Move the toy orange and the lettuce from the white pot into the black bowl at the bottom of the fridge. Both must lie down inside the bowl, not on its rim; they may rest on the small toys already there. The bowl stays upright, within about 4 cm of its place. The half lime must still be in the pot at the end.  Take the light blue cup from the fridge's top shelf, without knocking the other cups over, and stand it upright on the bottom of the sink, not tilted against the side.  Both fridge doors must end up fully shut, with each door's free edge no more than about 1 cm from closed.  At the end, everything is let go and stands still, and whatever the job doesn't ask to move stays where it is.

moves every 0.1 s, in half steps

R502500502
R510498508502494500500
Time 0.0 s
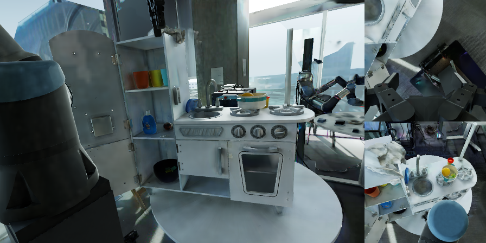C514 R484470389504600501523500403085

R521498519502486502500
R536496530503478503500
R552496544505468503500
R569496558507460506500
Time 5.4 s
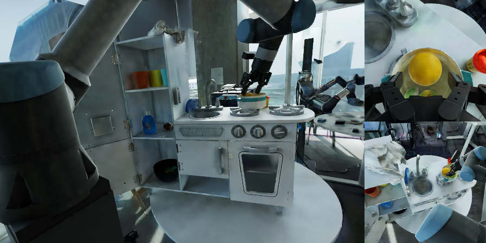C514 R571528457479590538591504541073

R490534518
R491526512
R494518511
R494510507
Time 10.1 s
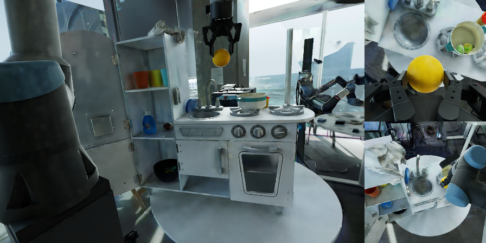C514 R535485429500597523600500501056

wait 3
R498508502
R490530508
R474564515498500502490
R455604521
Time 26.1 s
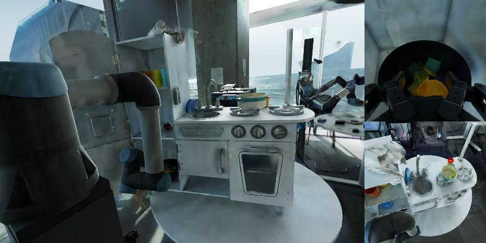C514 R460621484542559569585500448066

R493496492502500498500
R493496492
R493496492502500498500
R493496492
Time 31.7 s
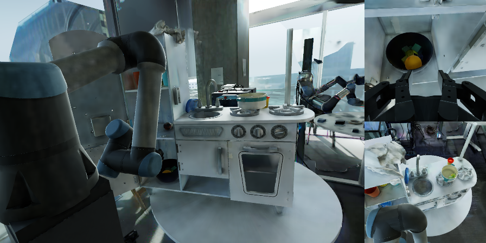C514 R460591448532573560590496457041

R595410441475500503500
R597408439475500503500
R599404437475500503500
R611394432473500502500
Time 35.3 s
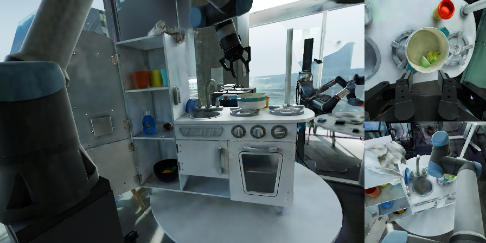C514 R561505452529595490590470470041

hold
hold
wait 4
R506510499
R512520501499500496500
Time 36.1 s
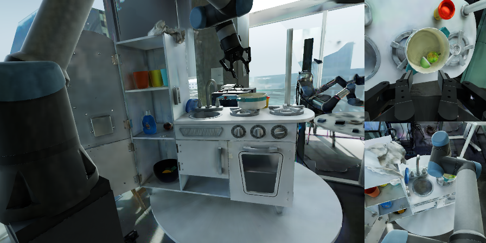C514 R561506452529595489590470470041

R518530500499500494500
R522538501498500491500
R524542501498498491500
R524546501498498491500
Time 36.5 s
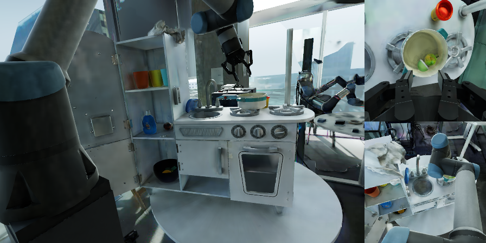C514 R564509453532594489589466470041

R524546501498498491500
R518538500497498493500
R518538500497498493500
R518540500497498495500
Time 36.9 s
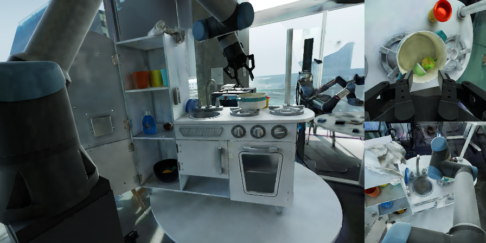C514 R566513453535593489588463471041

R520542500497498493500
R523546499495498493500
R523546499495498493500
R523548499495498493500
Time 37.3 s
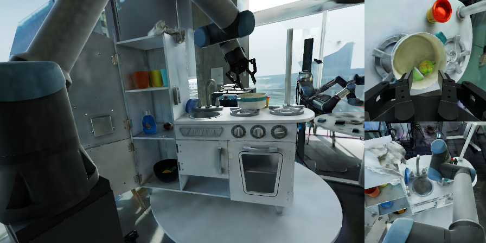C514 R569518453538592488587460472041

R523548499496498491500
R518538500497498493500
R517538497
R515540495
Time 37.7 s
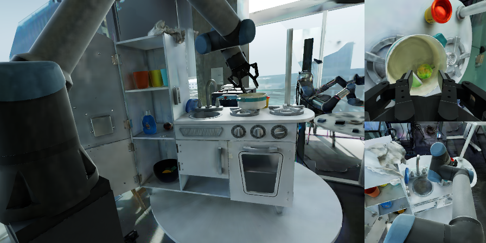C514 R572522453541590487586457473041

R516542493
R516544491
R516542491
R516540491
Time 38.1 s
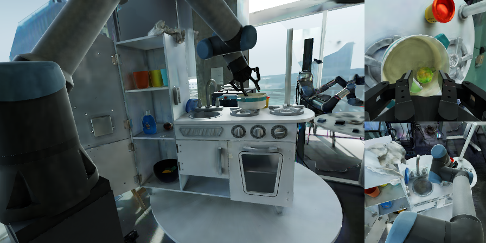C514 R574527453541590487586457473041

R514538491
R512534490
R512532492
R510528492
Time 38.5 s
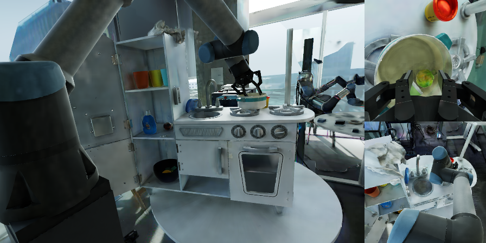C514 R575531452541590487586457473041

R509526494
R508524493
R508522493
R508520493
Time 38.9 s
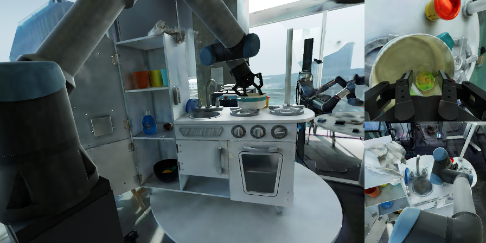C514 R576533452541590487586457473041

R508518493
R507516495
R505516495
R505514495
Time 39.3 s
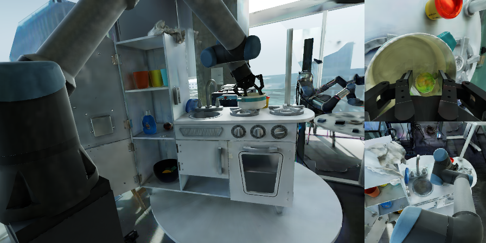C514 R577535452541590487586457473041

R505512495
R503508497
R503506497
R501506496
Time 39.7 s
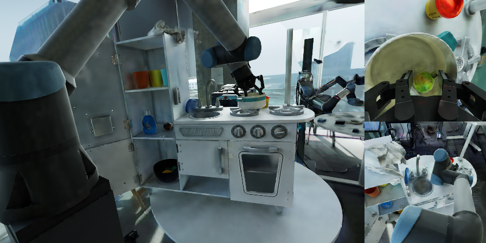C514 R577535452541590487586457473041

R501504496
R500504498
R500504498
R500502498500500500460
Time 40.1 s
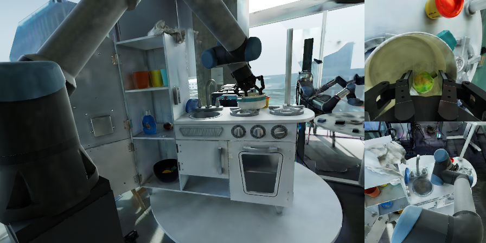C514 R577536451541590487586457473041

R500502498500500500460
R500500500500500500460
hold
R498500500500500500466
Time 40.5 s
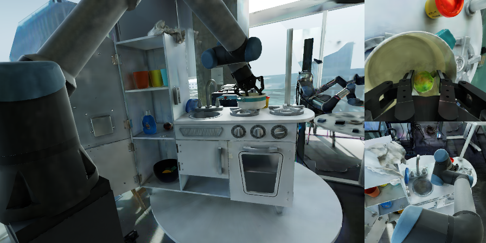C514 R577536451541590487586457473034

R498500500500500500466
R498500500500500500466
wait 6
R496490501
R491482502
R491482502
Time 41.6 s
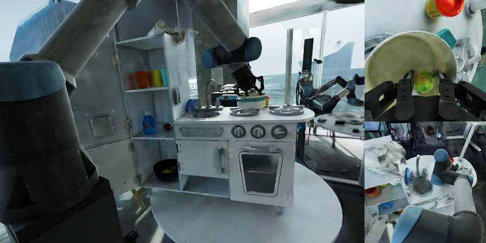C514 R577536451541590487586457473034

R491482502
R493484503
R495488503
R497488503
